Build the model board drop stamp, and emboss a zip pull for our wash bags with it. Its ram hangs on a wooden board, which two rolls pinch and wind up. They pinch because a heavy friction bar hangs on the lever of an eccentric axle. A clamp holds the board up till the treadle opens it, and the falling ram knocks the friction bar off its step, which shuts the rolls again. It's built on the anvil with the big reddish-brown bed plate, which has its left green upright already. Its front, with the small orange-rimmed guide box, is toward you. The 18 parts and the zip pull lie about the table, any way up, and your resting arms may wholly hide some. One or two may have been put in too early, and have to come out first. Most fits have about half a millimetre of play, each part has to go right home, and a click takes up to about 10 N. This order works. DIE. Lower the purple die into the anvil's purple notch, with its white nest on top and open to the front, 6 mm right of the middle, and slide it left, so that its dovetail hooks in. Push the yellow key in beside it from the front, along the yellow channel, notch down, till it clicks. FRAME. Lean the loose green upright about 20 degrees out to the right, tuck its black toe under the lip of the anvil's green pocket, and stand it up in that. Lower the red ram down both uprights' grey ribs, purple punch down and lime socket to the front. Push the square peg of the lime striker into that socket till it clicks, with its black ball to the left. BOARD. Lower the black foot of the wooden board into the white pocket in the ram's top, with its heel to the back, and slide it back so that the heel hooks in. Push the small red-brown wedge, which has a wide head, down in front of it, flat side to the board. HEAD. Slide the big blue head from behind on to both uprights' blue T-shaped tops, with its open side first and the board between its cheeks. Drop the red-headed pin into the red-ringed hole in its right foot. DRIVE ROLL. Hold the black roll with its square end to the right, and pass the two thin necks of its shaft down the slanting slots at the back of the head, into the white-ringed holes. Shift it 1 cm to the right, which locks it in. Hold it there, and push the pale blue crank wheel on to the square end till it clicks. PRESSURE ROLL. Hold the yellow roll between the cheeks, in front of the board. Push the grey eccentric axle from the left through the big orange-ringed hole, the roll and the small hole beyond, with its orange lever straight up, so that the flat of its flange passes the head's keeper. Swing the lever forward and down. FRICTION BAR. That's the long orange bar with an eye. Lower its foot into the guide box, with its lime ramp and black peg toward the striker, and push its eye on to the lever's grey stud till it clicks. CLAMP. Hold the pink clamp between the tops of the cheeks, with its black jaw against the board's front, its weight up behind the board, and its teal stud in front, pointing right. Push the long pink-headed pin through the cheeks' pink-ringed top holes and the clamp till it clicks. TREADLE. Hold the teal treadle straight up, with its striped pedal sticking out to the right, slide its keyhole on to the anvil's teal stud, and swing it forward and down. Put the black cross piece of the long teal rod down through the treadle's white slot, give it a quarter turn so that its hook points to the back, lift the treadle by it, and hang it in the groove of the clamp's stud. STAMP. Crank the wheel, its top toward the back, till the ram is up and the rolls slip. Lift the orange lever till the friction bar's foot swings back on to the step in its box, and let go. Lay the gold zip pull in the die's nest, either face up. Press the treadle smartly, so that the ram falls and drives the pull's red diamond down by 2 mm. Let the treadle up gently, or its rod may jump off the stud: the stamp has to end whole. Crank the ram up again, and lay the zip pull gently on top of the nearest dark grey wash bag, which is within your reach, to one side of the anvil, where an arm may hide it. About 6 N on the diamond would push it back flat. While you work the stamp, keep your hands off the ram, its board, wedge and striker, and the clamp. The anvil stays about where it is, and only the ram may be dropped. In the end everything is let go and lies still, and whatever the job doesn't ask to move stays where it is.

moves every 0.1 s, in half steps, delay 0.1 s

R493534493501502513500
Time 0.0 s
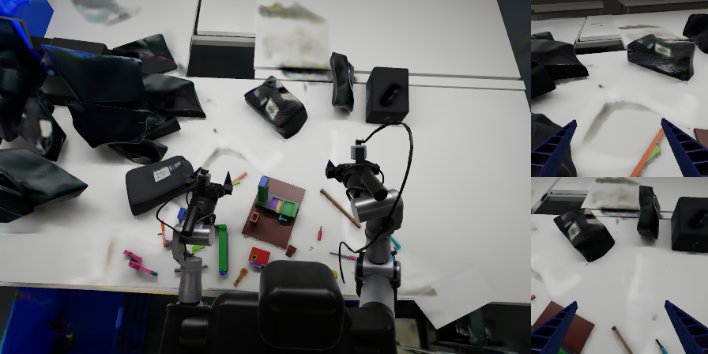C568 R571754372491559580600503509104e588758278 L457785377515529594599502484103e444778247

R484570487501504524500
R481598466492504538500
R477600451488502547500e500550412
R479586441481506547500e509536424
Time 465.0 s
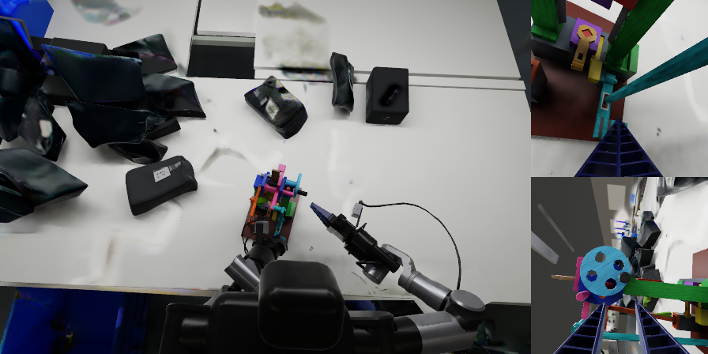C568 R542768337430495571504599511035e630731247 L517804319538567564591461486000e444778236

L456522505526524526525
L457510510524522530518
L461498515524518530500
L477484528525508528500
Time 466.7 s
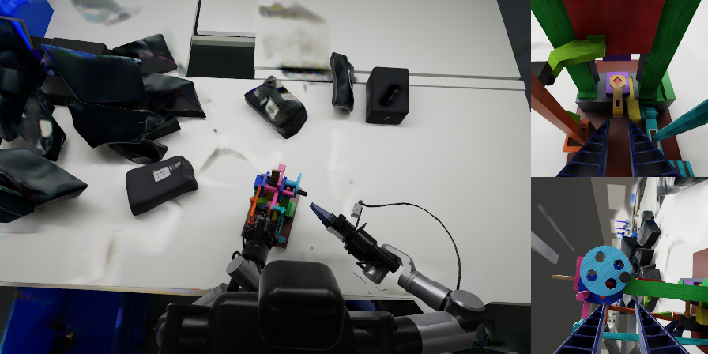C568 R542768336430494571504599511035e630731247 L506803334524553581596499472024e439777240

L500516514
L502510516
L504508512
L503506507e495498518
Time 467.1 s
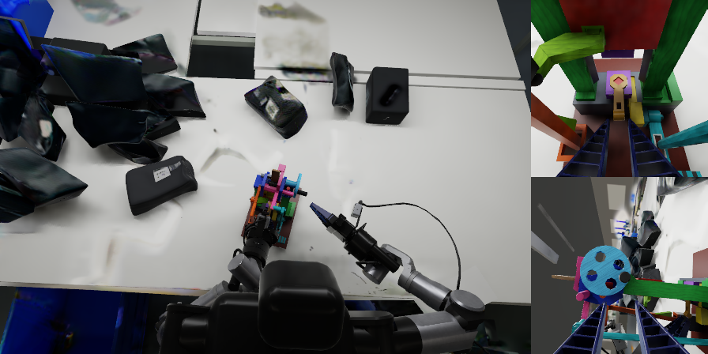C568 R542768336430494571504599511035e630731247 L506806336523553581596500473024e439777242

L502506508e495498518
L502510508
L502510508
L501504506502500501476
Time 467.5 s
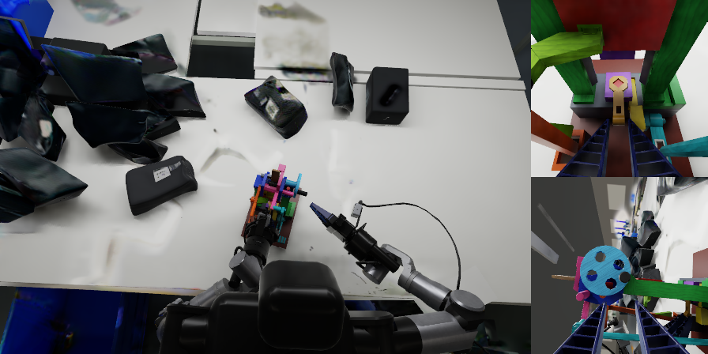C568 R542768336430494571504599511035e630731247 L507807338523553581596500473024e439777244

L501500503500500500476
L500500500500500500487
L500500500500500500487
L500500500500500500487
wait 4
L500492500
L500484500
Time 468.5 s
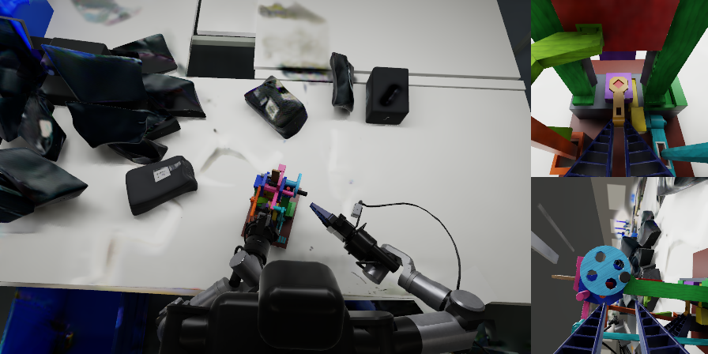C568 R542768336430494571504599511035e630731247 L507807338523553581596500473014e439777244

L499482476
L498484451
L499496435
Re500502500 L498500458e488498478
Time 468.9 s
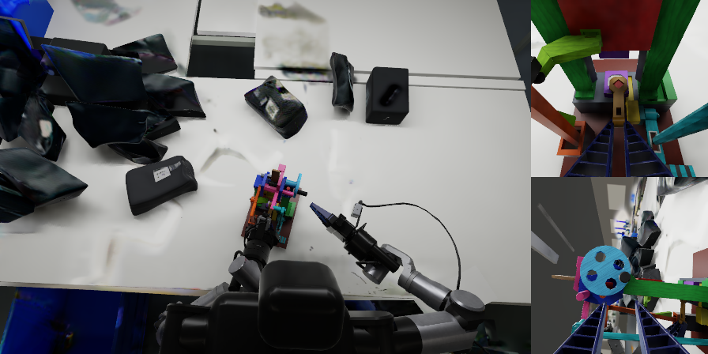C568 R542768336430494571504599511035e630731247 L507804333523553582596500473014e438777241

L498502458
L485500461508518498490
L475504458513536494490
L455514444505530496490
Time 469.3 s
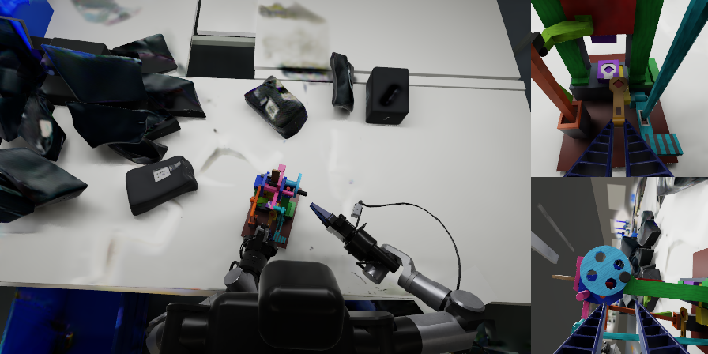C568 R542768336430494571504599511035e630731247 L506804325532549581593499464014e430774234

L453518426496520495490e423440424
L443532427492506502490e462450404
L426544438490492508490
L413536465493482514490
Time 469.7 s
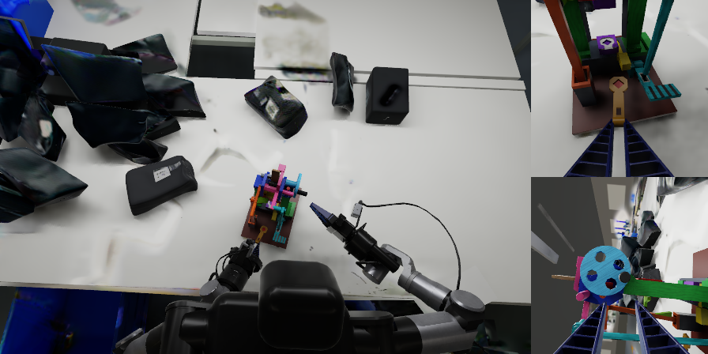C568 R542768336430494571504599511035e630731247 L495809312540550576589498454014e414763222

L402526486496474517490
L401504531502466516490e537502450
L407492561506460513490e557528471
L414472585509454508490
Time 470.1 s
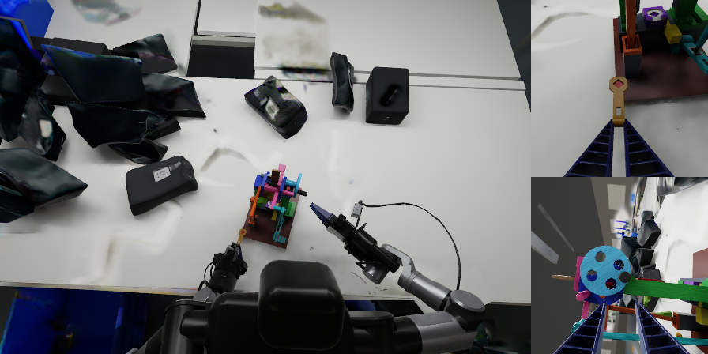C568 R542768336430494571504599511035e630731247 L476812313519554582596508473014e417761212

L422462590510454507490
L424452591512456503490
L420452586512458500490
L413450582512460500490e548538558
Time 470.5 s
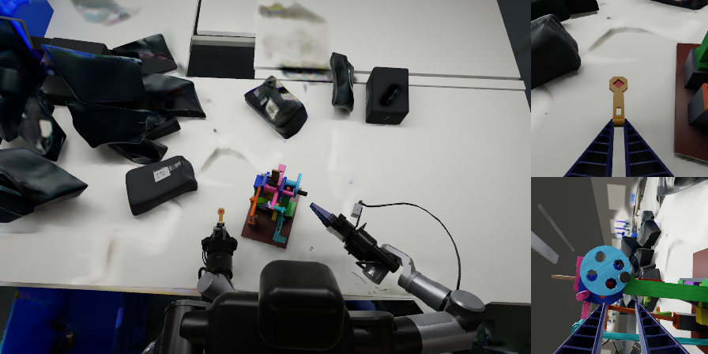C568 R542768336430494571504599511035e630731247 L460805330490549587599512505014e430770217

L413448579510462499490e539532568
L409448574508462498490
L408446571509464497490
L402458570509466494490
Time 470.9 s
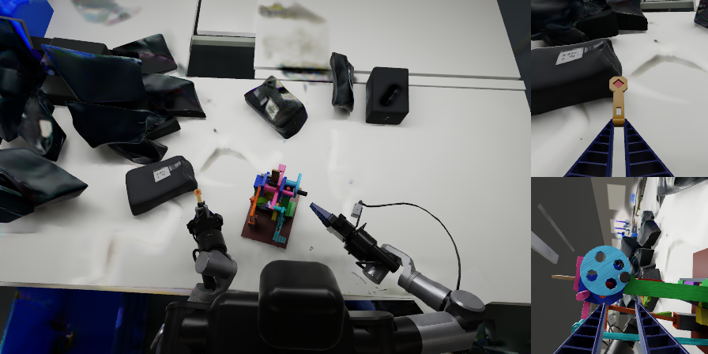C568 R542768336430494571504599511035e630731247 L441794346466543584594510533014e437776231

L399470568505466492490
L399484560501468491490
L404490556501472491490
L412506548498476489490
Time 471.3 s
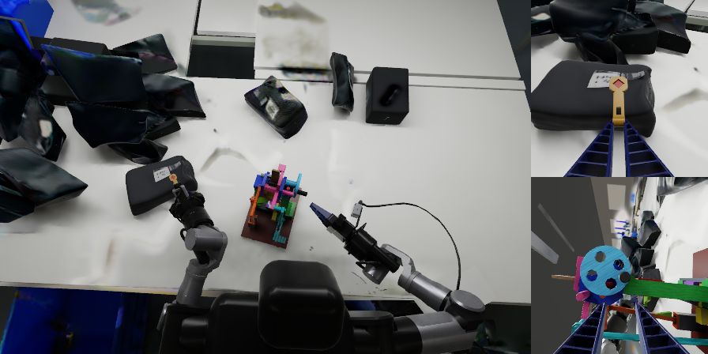C568 R542768336430494571504599511035e630731247 L422789359451543576585503553014e439777247

L422518540493480488490
L438520529492484490490
L449514519493486493490
L466508511494488494490
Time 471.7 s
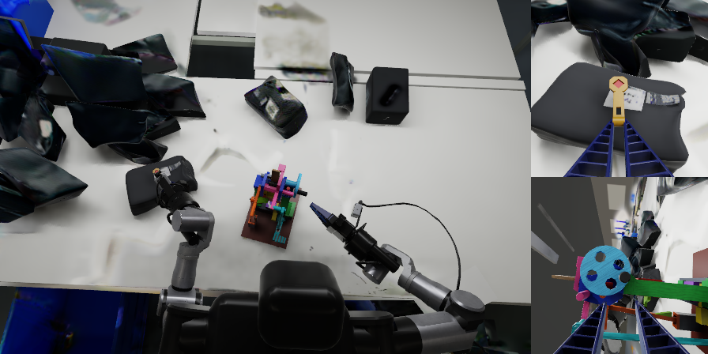C568 R542768336430494571504599511035e630731247 L407792366445550567577500564014e438775258

L475504505495490497490e512494525
L489502502497496498490e511498512
L496502499
hold
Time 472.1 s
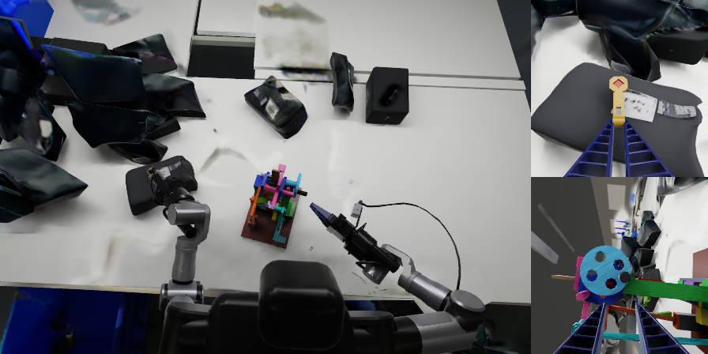C568 R542768336430494571504599511035e630731247 L403793367442553563574500568014e438774262

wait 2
L500506500
L500512500
L500514500
L499514497
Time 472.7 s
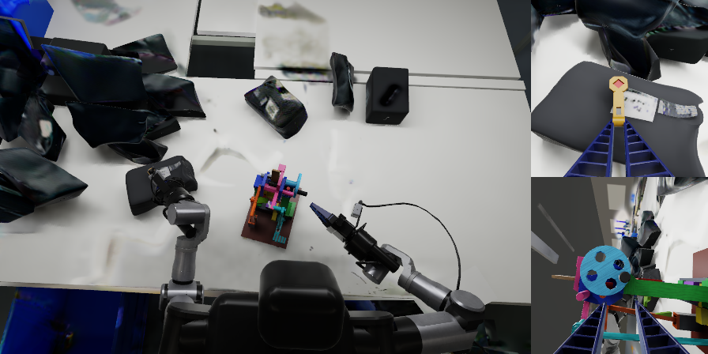C568 R542768336430494571504599511035e630731247 L403794367443553563574500568014e439774262

L501516498
L501514498
L501512498
L501510498
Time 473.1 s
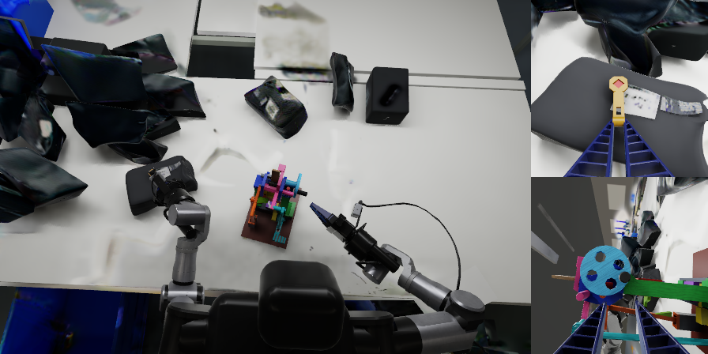C568 R542768336430494571504599511035e630731247 L403797367443553563574500568014e439774262

L501510498e511504498
L501510498
L498508499
L498508499
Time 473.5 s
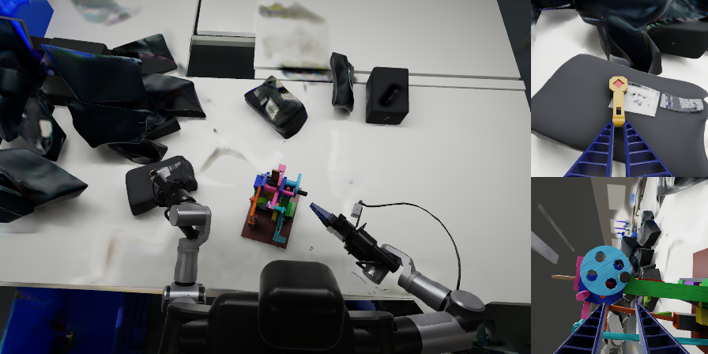C568 R542768336430494571504599511035e630731247 L404798367443553563574500567014e440774261

L498508499
L498510499
L499510497
L499510497
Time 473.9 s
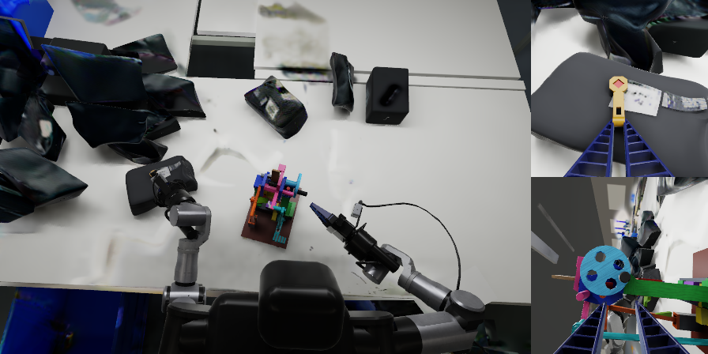C568 R542768336430494571504599511035e630731247 L403799367443553563574500568014e440775261

L499510497
L499512497
L500500500
L500500500
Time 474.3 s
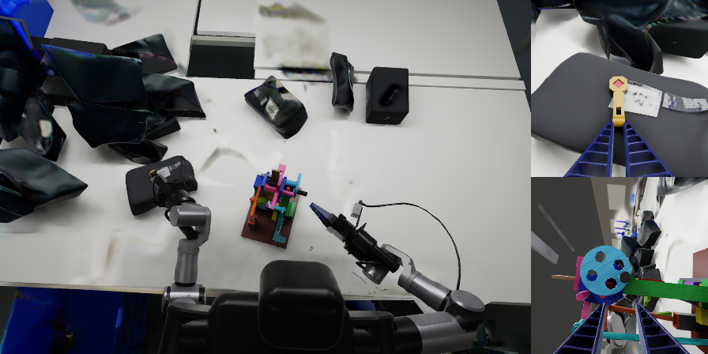C568 R542768336430494571504599511035e630731247 L403800367442552563574499568014e440775261

hold
hold
hold
L500502500500500500516
L500502500500500500516
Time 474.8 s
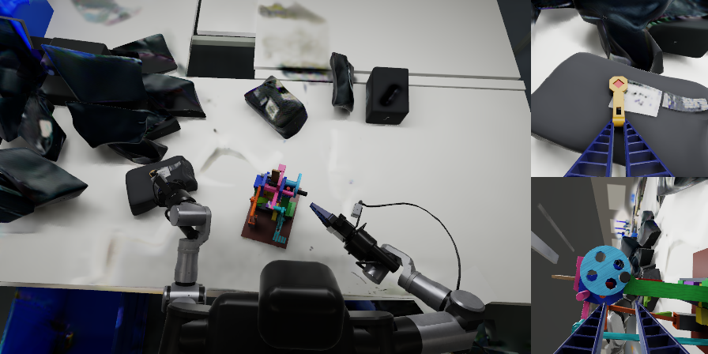C568 R542768336430494571504599511035e630731247 L403800367442553563574500568014e440775261

L500502500502500501513
hold
hold
hold
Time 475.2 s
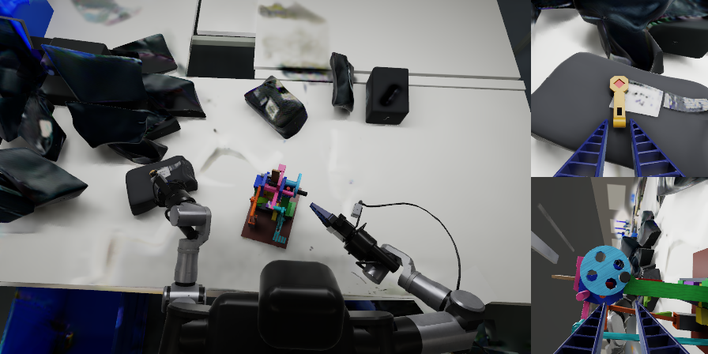C568 R542768336430494571504599511035e630731247 L403800367442552563574500568028e440775261

hold
L507480493
L512460486
L526450474
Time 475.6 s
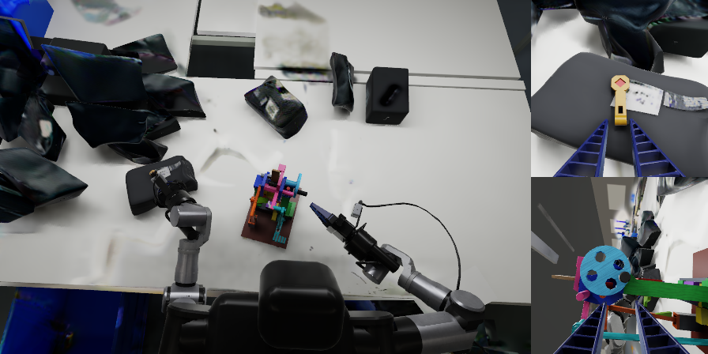C568 R542768336430494571504599511035e630731247 L404798366442552563573500568028e441775260

L540456461
L544460455
L543458456
L525474476
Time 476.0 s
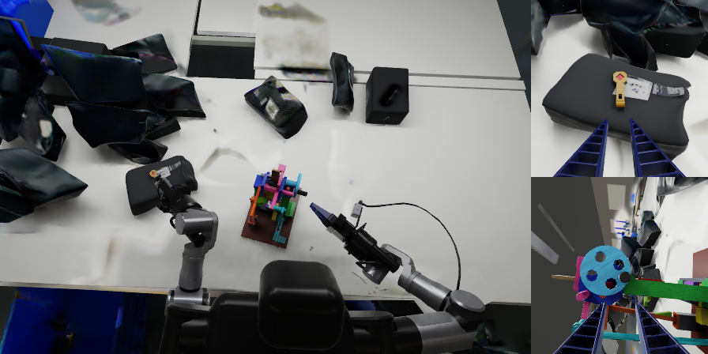C568 R542768336430494571504599511035e630731247 L411790358442552563573500568028e443776257

L509488494
hold
hold
hold
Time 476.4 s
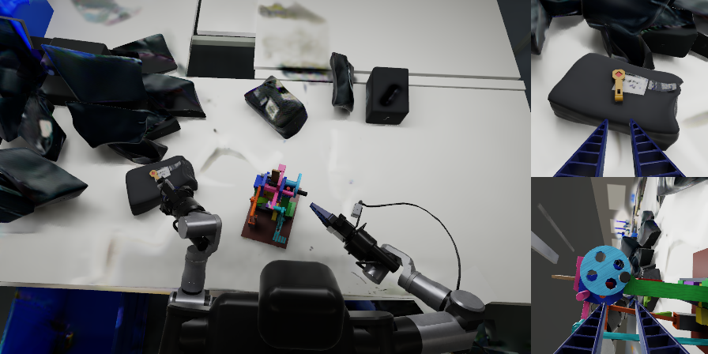C568 R542768336430494571504599511035e630731247 L413787356442552563574500568028e445777256

hold
hold
hold
hold
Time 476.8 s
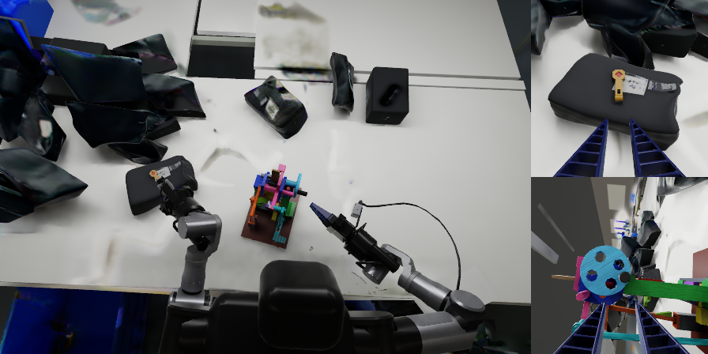C568 R542768336430494571504599511035e630731247 L413787356442552563574500568028e445777256

hold
hold
hold
hold
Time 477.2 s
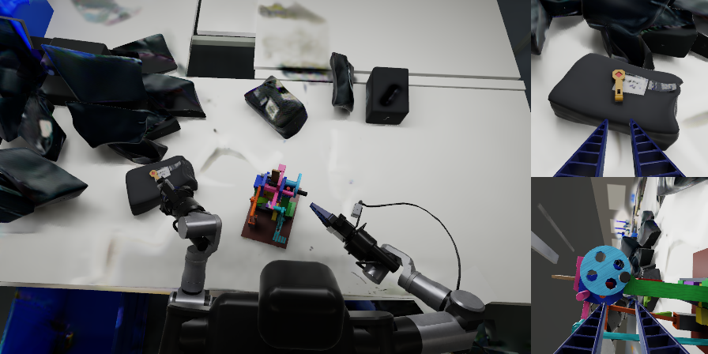C568 R542768336430494571504599511035e630731247 L413787356442552563574499568028e445777256

hold
hold
hold
hold
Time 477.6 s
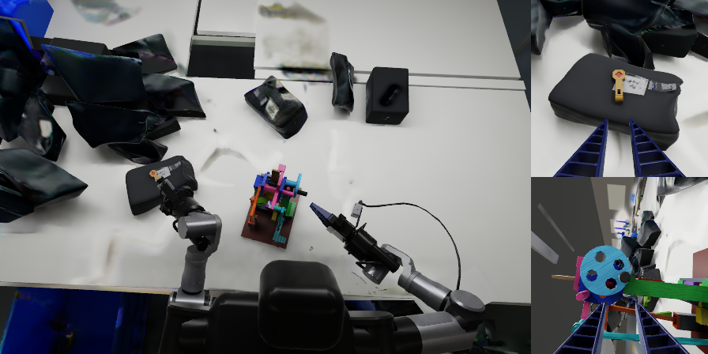C568 R542768336430494571504599511035e630731247 L413787356442552563574499568028e445777256

done
